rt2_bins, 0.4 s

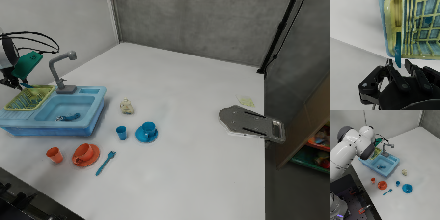R 556 513 125, 14 37 -92, -95 -22 -23, 39. Camera 218 -364 564, 68 29 -67, 39 -92 1

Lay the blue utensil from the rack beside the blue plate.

0 128 128 128 128 128 128 141
